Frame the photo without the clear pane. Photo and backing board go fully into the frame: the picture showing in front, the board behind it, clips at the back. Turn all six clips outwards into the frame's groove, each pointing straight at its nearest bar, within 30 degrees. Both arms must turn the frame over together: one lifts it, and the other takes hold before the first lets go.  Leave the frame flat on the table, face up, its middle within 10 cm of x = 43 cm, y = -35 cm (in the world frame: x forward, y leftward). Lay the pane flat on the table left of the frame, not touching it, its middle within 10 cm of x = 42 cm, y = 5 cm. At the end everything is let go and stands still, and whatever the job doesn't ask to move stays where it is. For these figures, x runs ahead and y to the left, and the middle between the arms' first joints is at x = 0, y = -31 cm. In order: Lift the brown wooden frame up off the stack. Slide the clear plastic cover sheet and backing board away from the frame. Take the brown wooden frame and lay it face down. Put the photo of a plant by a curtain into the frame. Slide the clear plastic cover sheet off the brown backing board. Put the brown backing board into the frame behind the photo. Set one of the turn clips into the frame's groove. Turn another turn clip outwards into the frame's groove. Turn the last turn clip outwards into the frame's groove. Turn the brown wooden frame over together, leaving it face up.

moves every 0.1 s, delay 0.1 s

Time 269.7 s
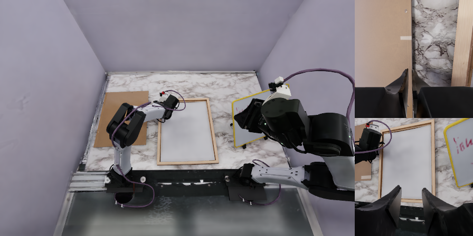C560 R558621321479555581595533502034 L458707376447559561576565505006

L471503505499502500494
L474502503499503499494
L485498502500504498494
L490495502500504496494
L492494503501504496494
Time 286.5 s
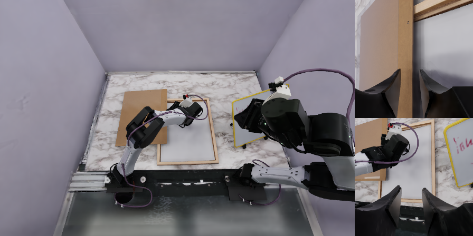C560 R558621321479555581595533502034 L488704378455543578573569504029

L495503496498500504500
L497504496498500503500
L498505497
L499504498
L500504499
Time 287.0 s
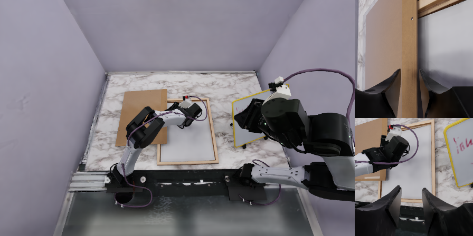C560 R558621321479555581595533502034 L486704377453542577569572503029

L500504499
L501503499
L501503500
L501503500
L500503500
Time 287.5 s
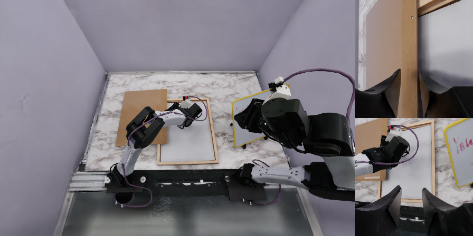C560 R558621321479555581595533502034 L486704376452542577569573503029

L500503500
L500503500
L500503500
L500503500
L500503500
L500503500
L501502500
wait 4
L498503501
L495505501
L493508500
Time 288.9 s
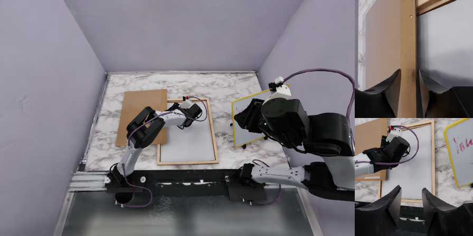C560 R558621321479555581595533502034 L486705376452542577569572503029

L493507501
L494504502
L493501503
L490501503
L492498504
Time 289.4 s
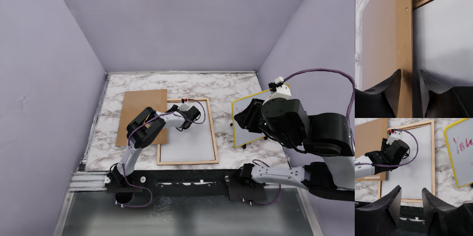C560 R558621321479555581595533502034 L485708375453542577569573503029

L492497503
L493497503
L493497503
L493497502
L493497502
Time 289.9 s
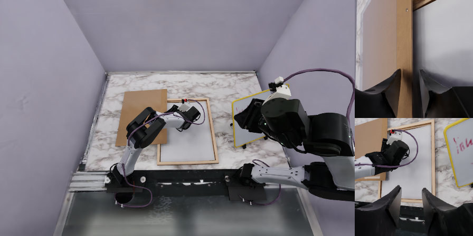C560 R558621321479555581595533502034 L485708375453541578568573503029

L493497502
L494498502
L498499500
L502499499
L503499498
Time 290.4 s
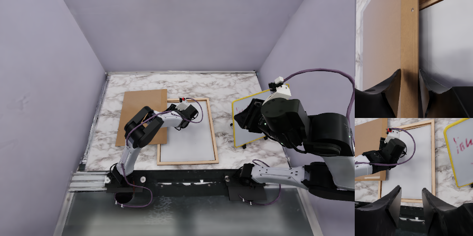C560 R558621321479555581595533502034 L482708376452542577569572503029

L503498499
L503499499
L503499499
L503499499
L502499499
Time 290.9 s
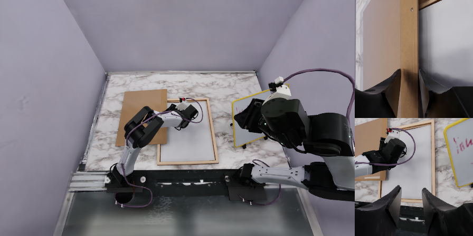C560 R558621321479555581595533502034 L482708376452542577569572503029

L501499499
L501499500
L501499500500500500470
L501499500500500500470
L501498500501500500480
L503498502503499497481
L503498503503499497481
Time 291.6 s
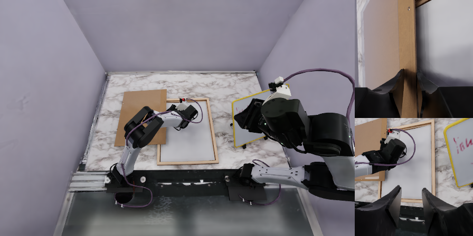C560 R558621321479555581595533502034 L481708376452543576567574500019

L503498503503499497490
L503498503503499497490
L503498503503499497490
L503498503503499497490
L503498503503499497490
L503498503503499497490
L503498503503499497490
L503498503503499497490
L503498502503499497490
L503498502502499497490
L503499502
L503499502
L503500502
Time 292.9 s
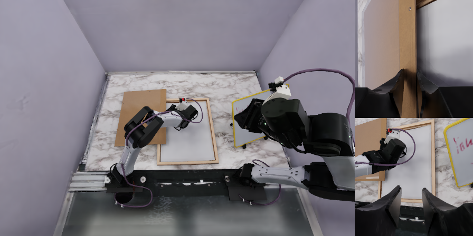C560 R558621321479555581595533502034 L481708376451542577567574502019

L503499502
L503499502
L503500501
L503500501
L503500501
L502500501
L502501501
L502501500
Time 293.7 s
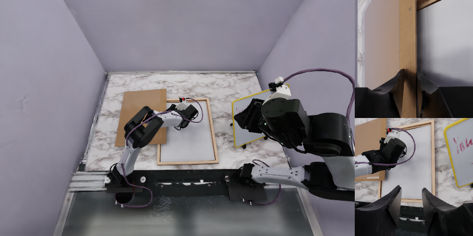C560 R558621321479555581595533502034 L482707376451542577568573503019

L502501500
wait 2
L502488501
L502476502
L500465502500501501490
L496459501500501504490
L489459498498501509490
L483461495496501515490
L478465493494501519490
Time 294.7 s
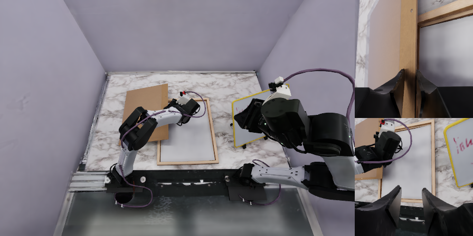C560 R558621321479555581595533502034 L485696378456543579575566507017

L475465492493501522490
L472464492493500524485
L471462492493500526486
L472469492494500525487
L473478492494500524488
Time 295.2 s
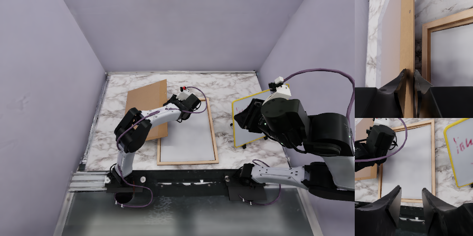C560 R558621321479555581595533502034 L484686378455542579573568505012

L475485493494500522489
L476489493494500521489
L476489493494499521490
L476490493494499521490
L478490494495499520490
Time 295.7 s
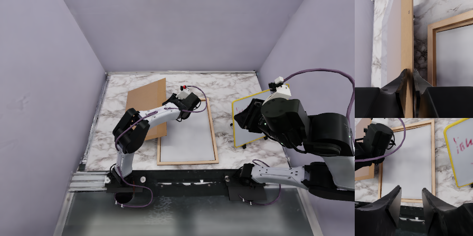C560 R558621321479555581595533502034 L483683378454541579571571504010

L481492495495499517491
L485494497496500513492
L491497498497500509493
L496499499498501505494
L500501499499501502495
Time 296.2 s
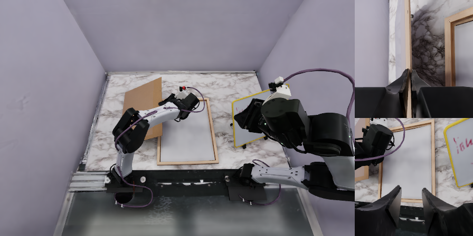C560 R558621321479555581595533502034 L478680377447536577559581503005

L502503499499501499495
L502504499
L502504499
L503504499
L502504499
L502504499
L502504500
L503504500
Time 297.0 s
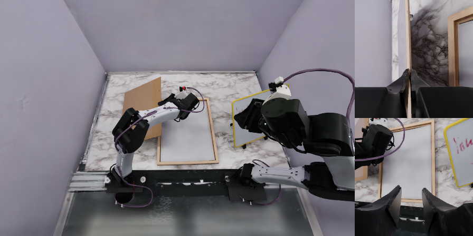C560 R558621321479555581595533502034 L477680376447535577557582502005

L503504500
L503504500
L512501501
L521497501
L532494501
L542495501500501500496
L547498498
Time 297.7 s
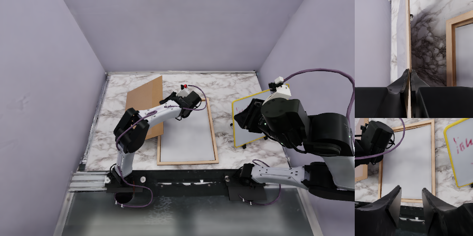C560 R558621321479555581595533502034 L482677377448536577560580503004

L545499495498501504496
L541492493499500503496
L536484492
L525474490499499499496
L516468489499499496497
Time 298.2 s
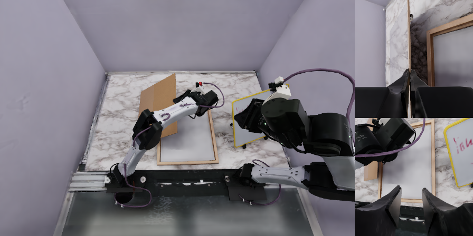C560 R558621321479555581595533502034 L502670377452538579564577502003

L501465488498499492497
L495463490498499489498
L485462490498499489498
L478455490498500485498
L470450489499501482498
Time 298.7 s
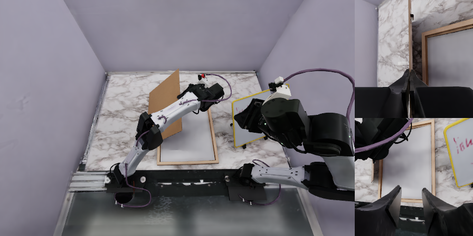C560 R558621321479555581595533502034 L504660374458545579575566502002

L462451491500501482498
L459457493500500484498
L461461497501501486498
L474475500500502493498
L485487501
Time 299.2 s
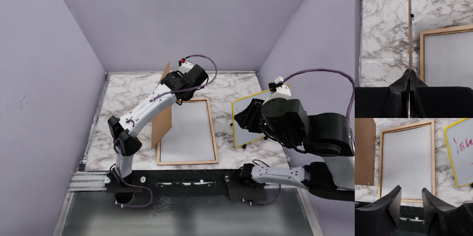C560 R558621321479555581595533502034 L491643370473556578592539504002

L494495503500503505498
L497501504500502507498
L497500504500502508498
L496498504501501508498
L495497504501501508498
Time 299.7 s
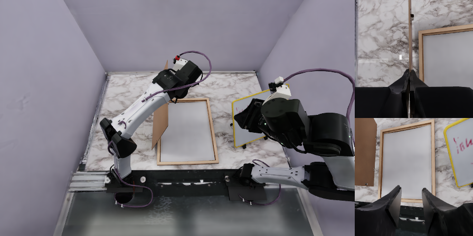C560 R558621321479555581595533502034 L490642370476558578593536502002

L496497504501500506498
L496497504502499505498
L497498503502498504498
L498498503502498502498
L499499502
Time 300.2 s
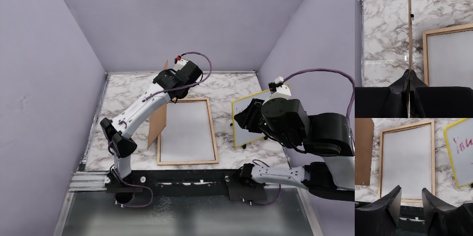C560 R558621321479555581595533502034 L489641370474556578591540501002

hold
hold
hold
hold
hold
